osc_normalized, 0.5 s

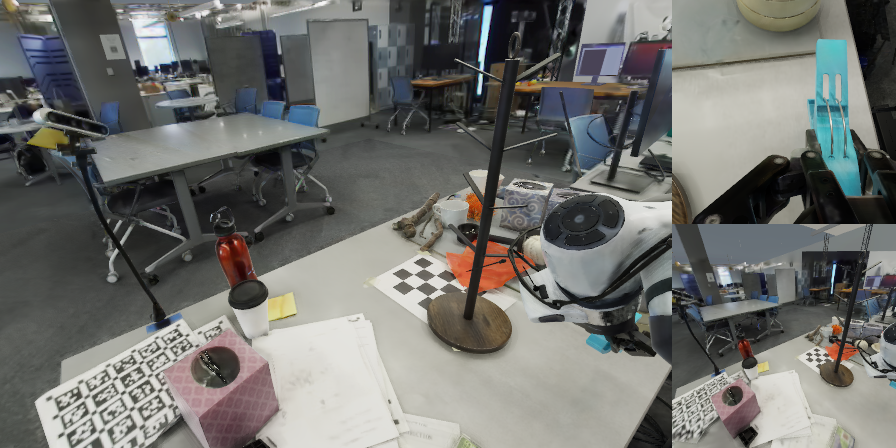R 471 -102 95, -13 -57 -81, -98 18 4, 23. Camera 441 472 539, 70 -55 -46, -64 -77 -6

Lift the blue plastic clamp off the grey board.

[0.011, 0.181, -0.193, -0.481, 0.075, -0.027, 1.00]
